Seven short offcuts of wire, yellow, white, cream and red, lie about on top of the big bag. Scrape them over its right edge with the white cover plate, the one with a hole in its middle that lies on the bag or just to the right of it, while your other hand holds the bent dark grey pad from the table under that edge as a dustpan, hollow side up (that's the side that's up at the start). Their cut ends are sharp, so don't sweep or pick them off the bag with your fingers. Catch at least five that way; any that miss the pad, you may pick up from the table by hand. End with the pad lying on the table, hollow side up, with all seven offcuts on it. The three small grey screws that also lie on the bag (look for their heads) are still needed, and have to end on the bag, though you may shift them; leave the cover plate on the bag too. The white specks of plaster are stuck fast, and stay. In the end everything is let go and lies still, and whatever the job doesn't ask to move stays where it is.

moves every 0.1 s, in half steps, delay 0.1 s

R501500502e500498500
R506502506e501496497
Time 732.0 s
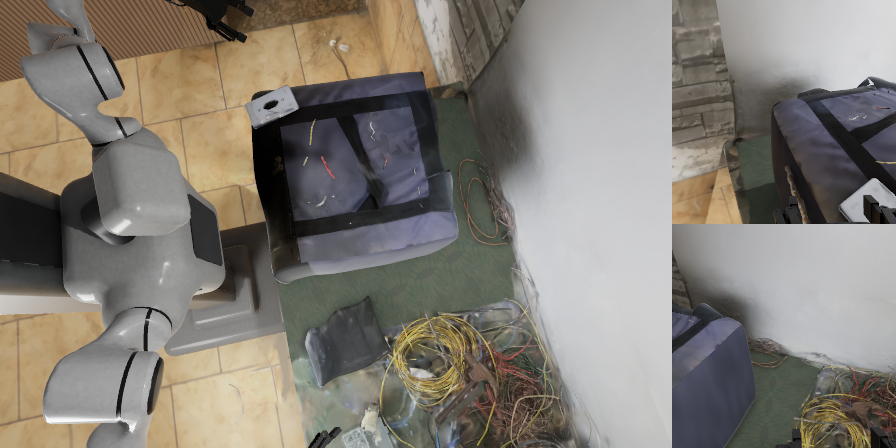C577 R510658197567557549558501419062e424650174 L455657397582555488486500401062e369650377

R513504513499498503500e501492494
R519504518501498504500e503486491
R524506525501498504500e504482488
R527510533502496506500e504478488
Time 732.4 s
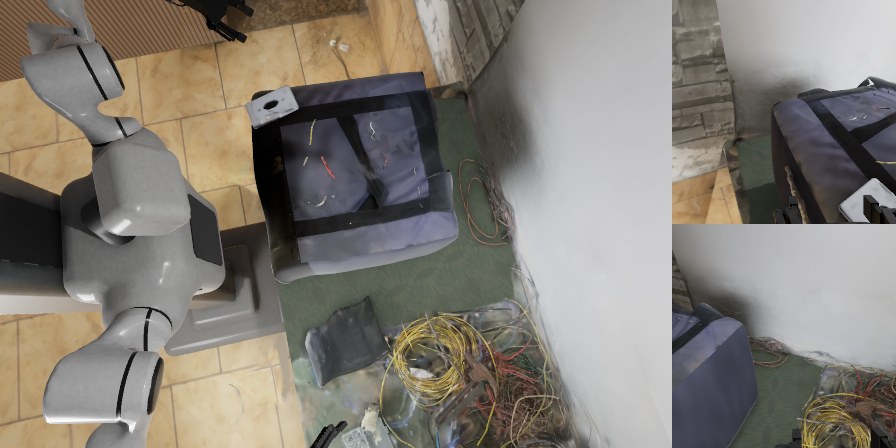C577 R513659200565558549559503419062e424648173 L455657397582555488486500401062e369650377

R527516537503496508500e504474485
R529520540503498508500e504470485
R526528545502498511500e504468485
R522534550503498512500e508462483
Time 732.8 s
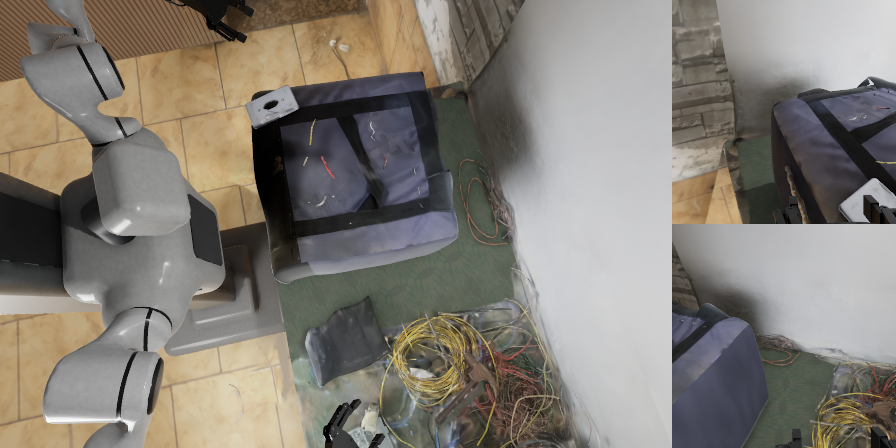C577 R519663208560560552560509420062e425643170 L455657397582555488486500401062e369650377

R518540553504498514500e508460483
R511548553506500516500e509458484
R504554553507502517500e507456486
R494560549508504519500e508452487
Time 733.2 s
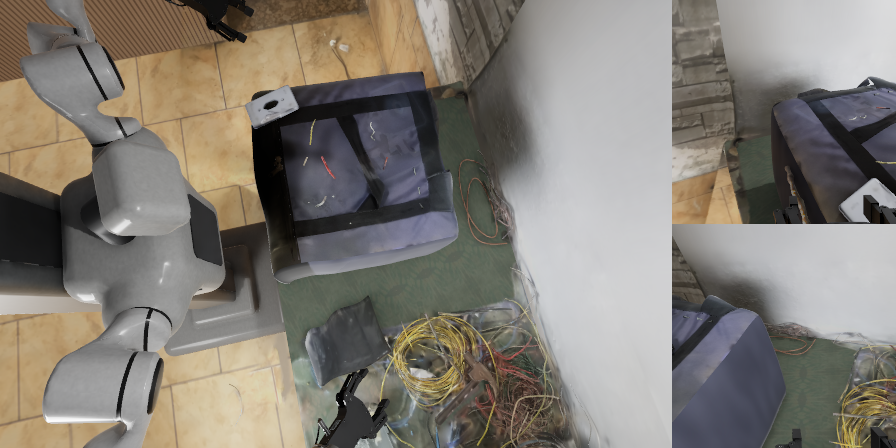C577 R522673219553564555558520421062e427635167 L455657397582555488486500401062e369650377

R487566542508508519500e508450487
R477570534507510522500e508450490
R467572527507514524500e512450492
R461572517506516523500e511448495
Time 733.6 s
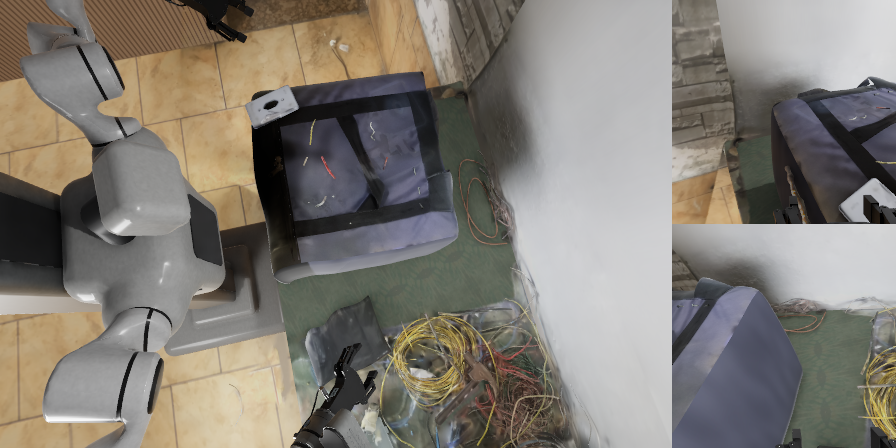C577 R519686227547568556550532420062e429626165 L455657397582555488486500401062e369650377

R453572505506518523500e512448497
R448570494505524526500e513448498
R445566482502526525500e514450500
R442560471498526523500e514452503
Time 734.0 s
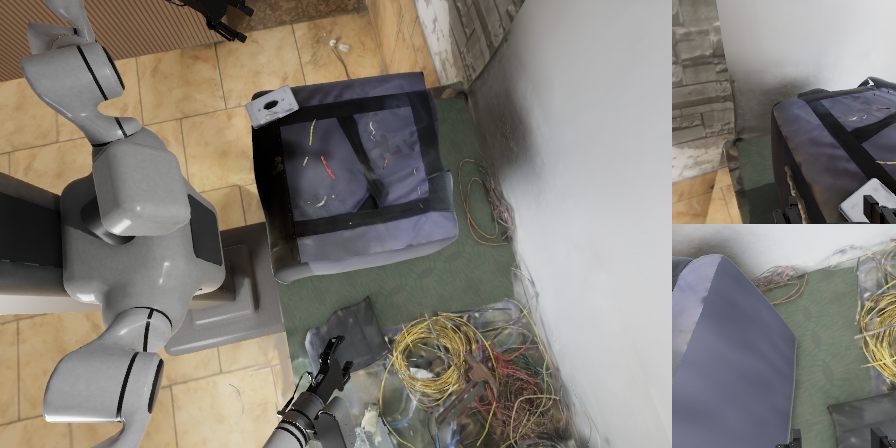C577 R508703229541574553528545415062e431615164 L455657397582555488486500401062e369650377

R440554461497530521500e512452504
R438546455496530519500e513454506
R438540447495532518500e514458507
R441534441492530517500e513460508
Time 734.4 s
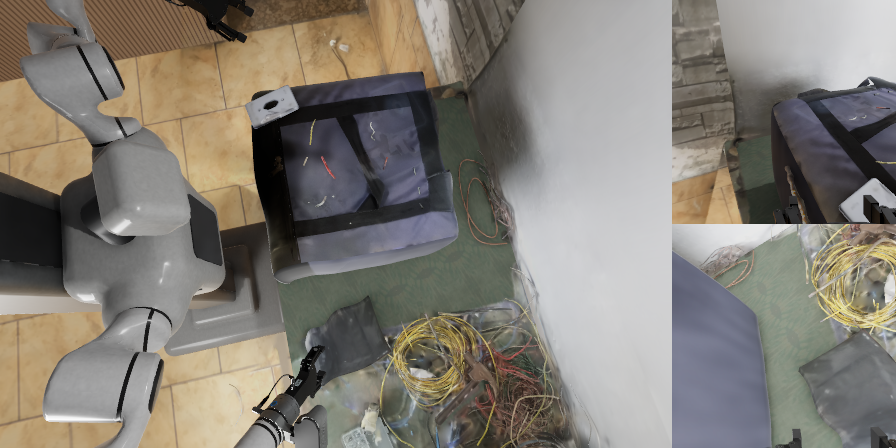C577 R496714222540581544504546412062e434607165 L455657397582555488486500401062e369650377

R444526438491530516500e513464508
R447518439492528513500e511468509
R449514442491524511500e508470509
R456508445488518508500e508476509
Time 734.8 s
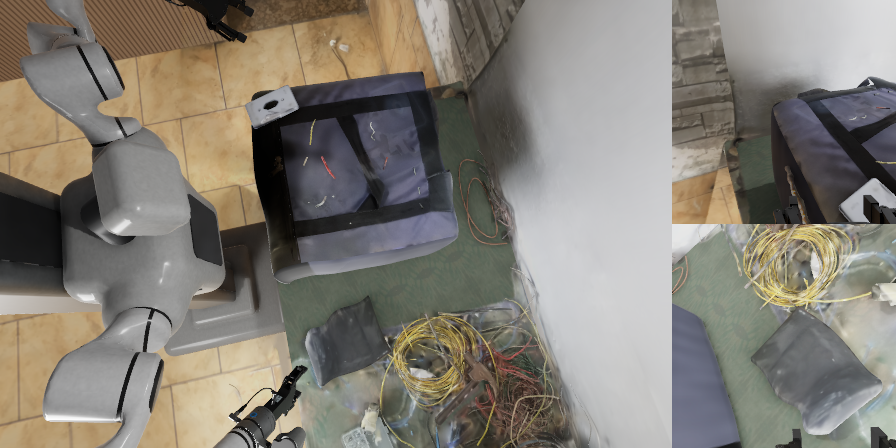C577 R483720208538588530477540411062e436599167 L455657397582555488486500401062e369650377

R463504452490520507500e507478507
R472502461492516506500e506484506
R479500473495512503500e505488504
R487498484498506501500e502492503
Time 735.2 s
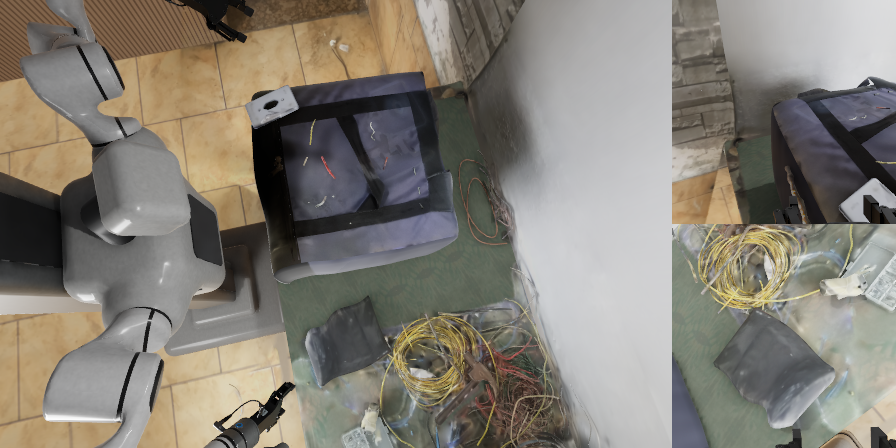C577 R476721200537591520465533412062e438595168 L455657397582555488486500401062e369650377

R497498495e501496502
hold
hold
hold
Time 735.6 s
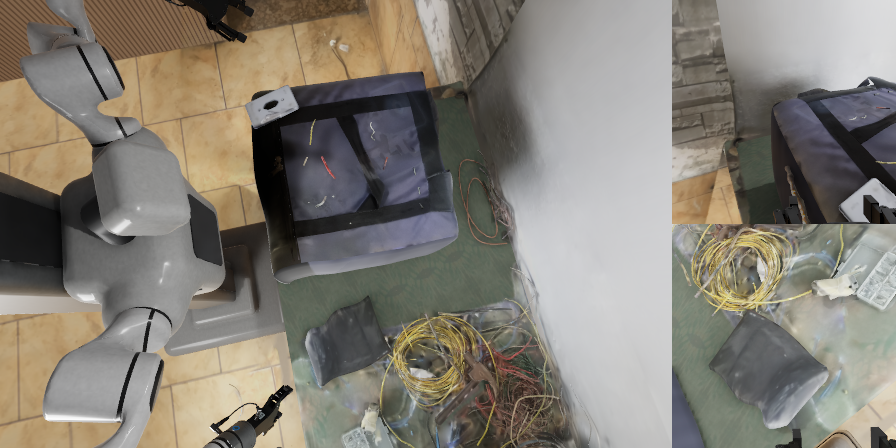C577 R475721198537591518463533413062e437595168 L455657397582555488486500401062e369649378

hold
R499510503503506498500 L502504492497496507500
R503518508509512496500 L503508483496494512500
R505532518517520493500 L506516472496490522494
R508540523521522488500 L507520464494486531494
R508552531529530486500 L508524454494484538490
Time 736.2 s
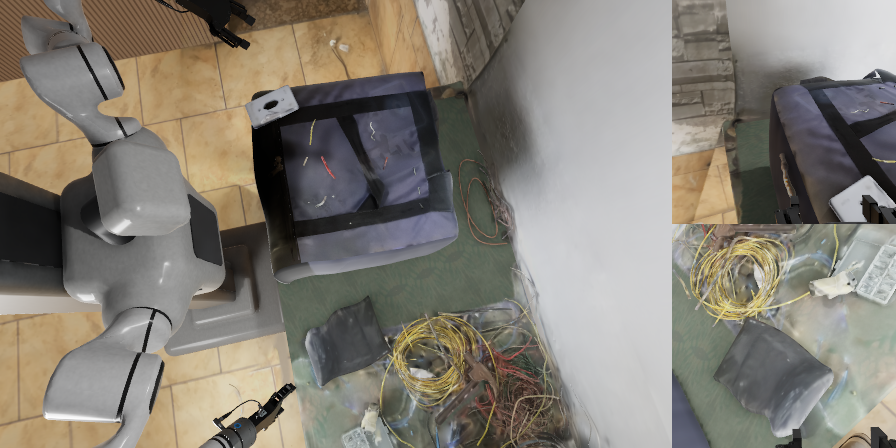C577 R476724199541589520457539418062e434600167 L456659394578562490492493401060e368647378

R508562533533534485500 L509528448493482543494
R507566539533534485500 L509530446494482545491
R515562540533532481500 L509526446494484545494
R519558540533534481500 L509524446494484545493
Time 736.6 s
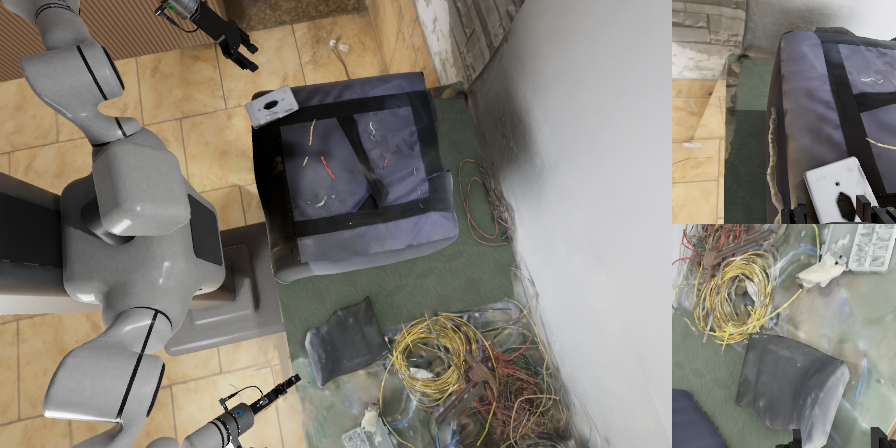C577 R477738205557577528443562446062e420623167 L457666382554584493514482403048e372629388

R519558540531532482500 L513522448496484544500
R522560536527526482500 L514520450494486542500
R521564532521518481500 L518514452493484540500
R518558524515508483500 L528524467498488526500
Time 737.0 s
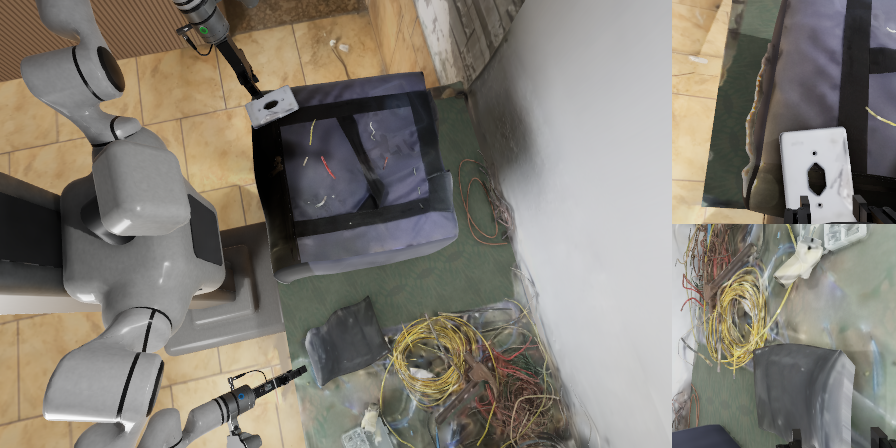C577 R480751210572564528443577472062e418645174 L458674369523597489535482408043e389604397

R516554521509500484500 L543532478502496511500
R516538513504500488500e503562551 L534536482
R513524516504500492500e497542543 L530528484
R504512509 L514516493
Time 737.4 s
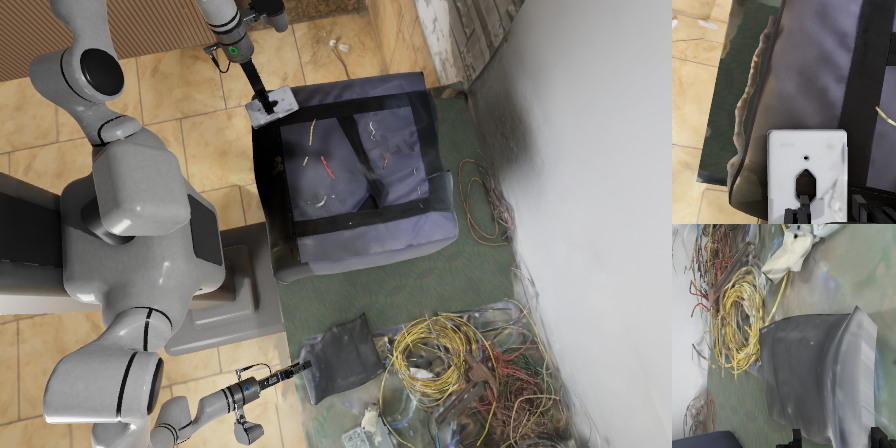C577 R483760212578555530449583478062e420660184 L463681365514599490541485410043e404598398

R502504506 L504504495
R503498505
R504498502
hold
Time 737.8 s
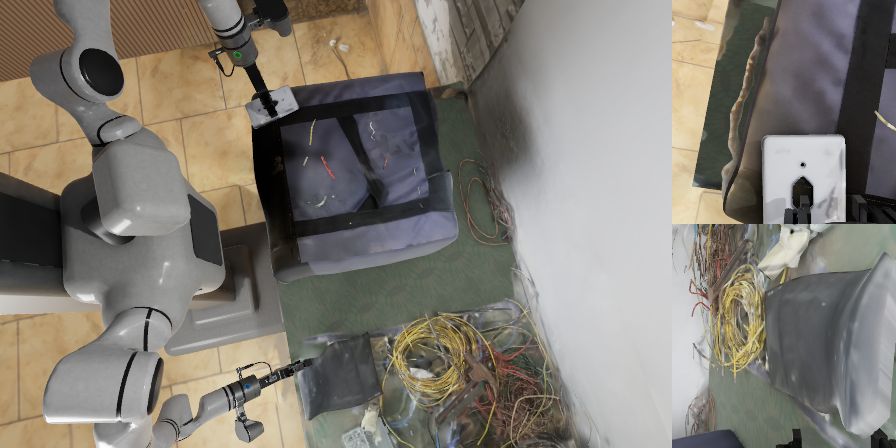C577 R483761213578554530450584479062e420663186 L464682365514598490540485410043e405600398

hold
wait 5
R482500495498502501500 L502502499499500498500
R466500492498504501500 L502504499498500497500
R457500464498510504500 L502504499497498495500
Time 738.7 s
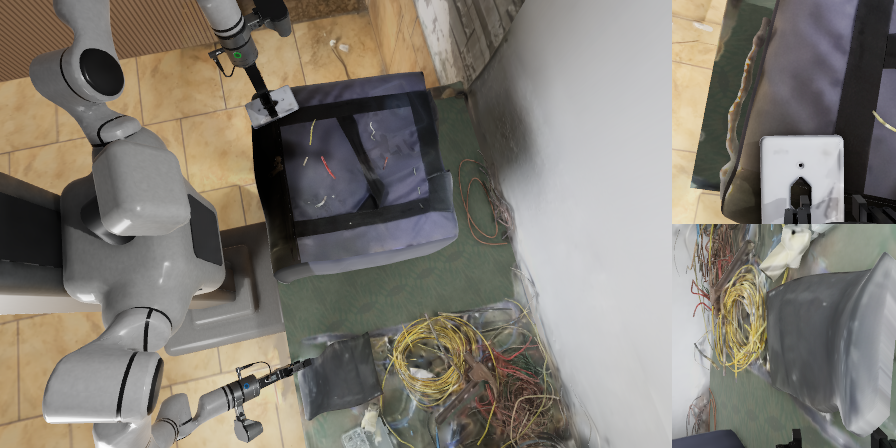C577 R482761213579554529450584479062e419662186 L464682364515598489540484410043e405600398

R457502442497512507500 L503504501497498495500
R480502420496512505500 L501506502497498495500
R502502412498510504500 L504506502498498494500
R511500430497506502500 L501506502498500497500
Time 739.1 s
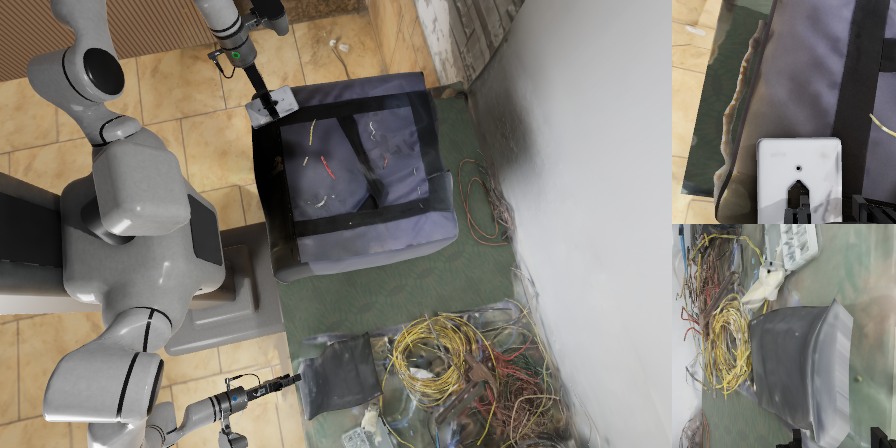C577 R476761201579557522446582483062e416661186 L465683364519597487540480411043e401601399

R508500451 L501504502498500497500
R503500476
R502500492e491498501
Re488496501
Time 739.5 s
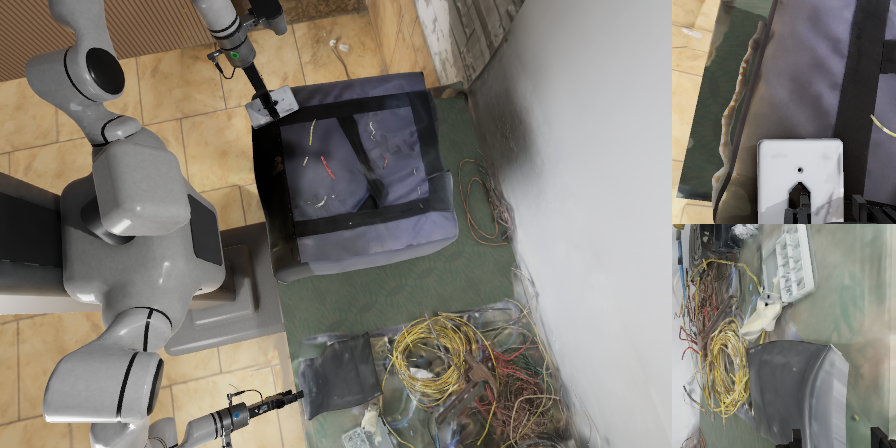C577 R478761193579557520445582483062e418661185 L465684364521597486540478411043e399601398

R493502500
R494502502
hold
hold
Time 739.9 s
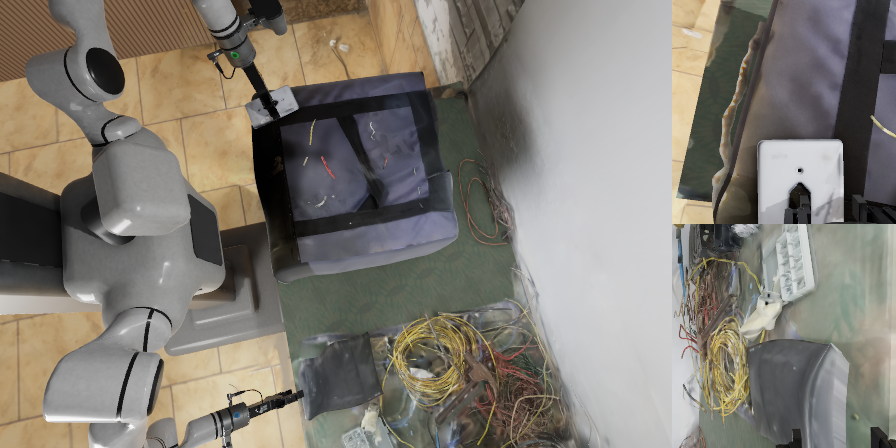C577 R478761193579558520445582483062e417661185 L465684364521597486540478411043e399601398

hold
hold
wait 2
L502504499
L502508499497500499500
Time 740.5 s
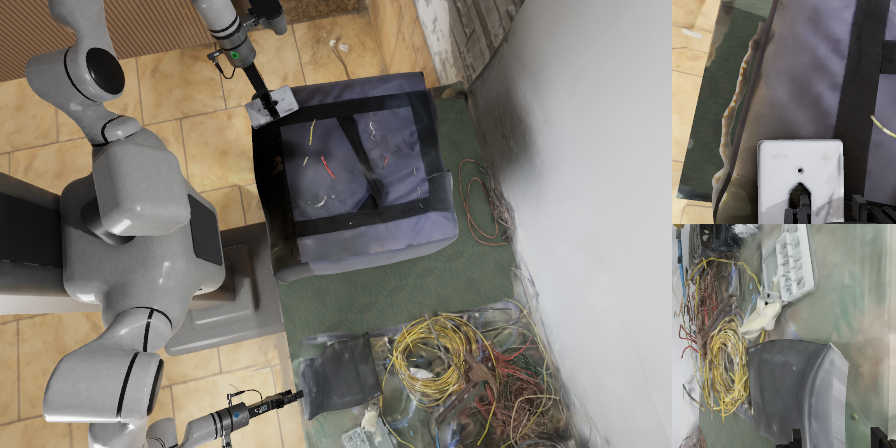C577 R478761193579558520445582483062e417661185 L465684364521597486540479411043e399602399

L501512497
L502512499
L502508499
L502506496
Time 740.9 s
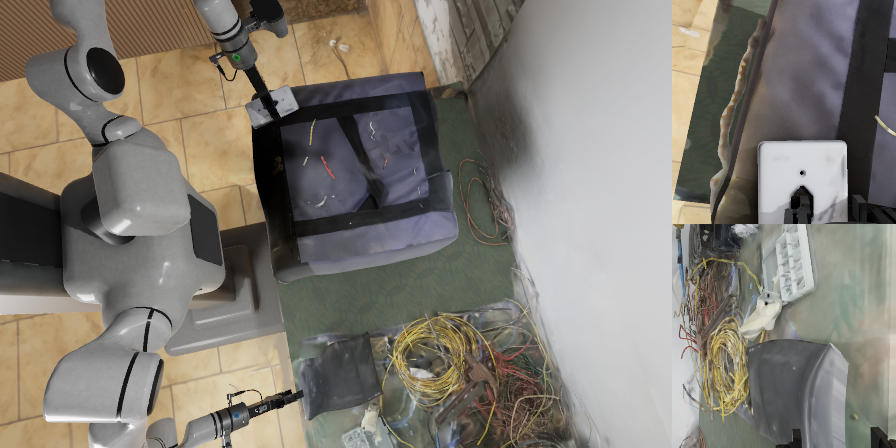C577 R478761193579558520445582483062e417661185 L466686364521597485540477411043e399603399

L503508498
L502508496
L500500500
L500500500
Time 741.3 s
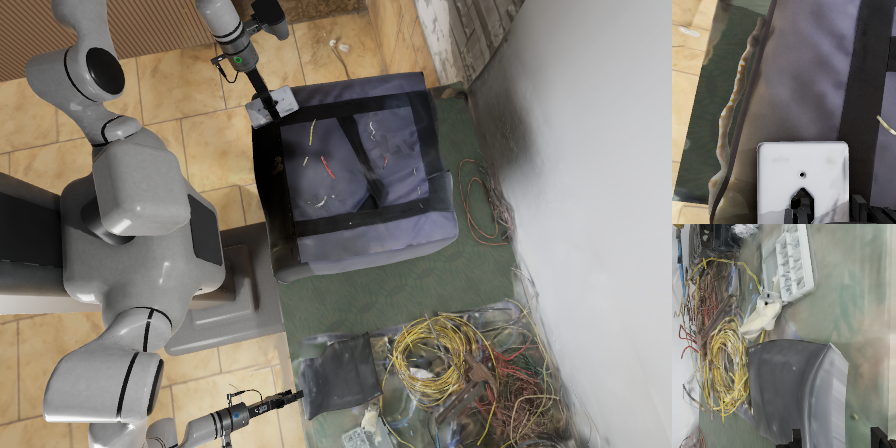C577 R478761193579558520445582483062e417661185 L466687364521597485540478411042e400604399

hold
hold
hold
R516506502501502497500 L500504500
R531512506 L502506499
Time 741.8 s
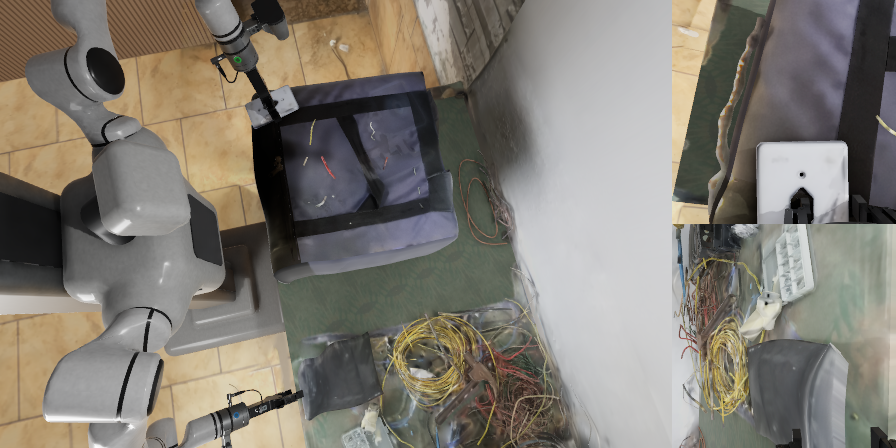C577 R478761193579558520445582483062e417661185 L466687364521597485539477411042e399604399

R547514517501502494500 L502506499500500500495
R553516515 L500504500500500500495
R546514515502500496490 L502504499500500500460
R538510511502500499490 L502502496500500500461
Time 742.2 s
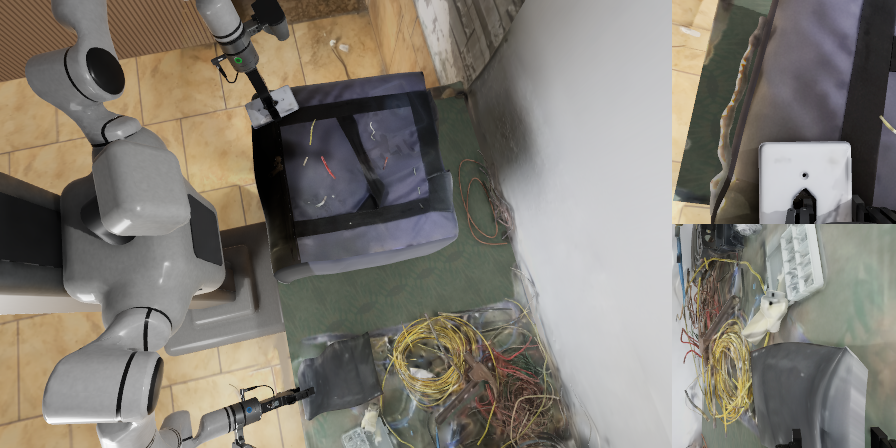C577 R485764194581556519446583484062e421665188 L466687364521597485540478411038e400604399

R520506508500500500460 L504500492497500499468
R511500505502500499460 L504500492497500499468
R503498501500500500460 L504500492499500498468
R503498501499498498472 L504500492
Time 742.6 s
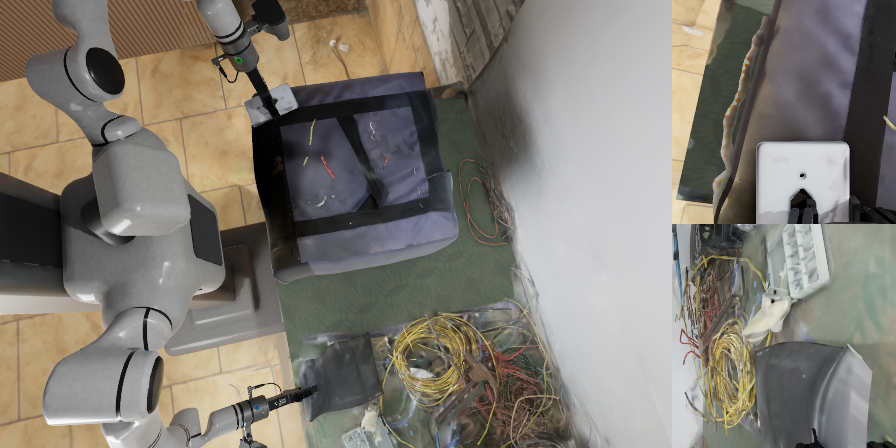C577 R489766196581556519446583485028e423667190 L466688365520597486540479411032e400604399

R503498501499500498472 L504496492
R504498502500500500473 L504490492
R502498503 L504478492
L503468493
